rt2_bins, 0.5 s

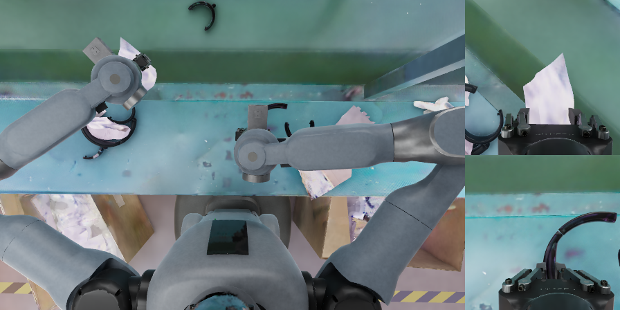R 312 -61 101, 16 -1 -99, -4 -100 0, 14. L 485 263 121, 27 14 -95, 66 -75 8, 58. Camera 286 -14 1066, -4 1 -100, 0 -100 -1

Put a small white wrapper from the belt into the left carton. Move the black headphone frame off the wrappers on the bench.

0 127 146 103 128 128 128 255 84 165 129 129 131 133 215
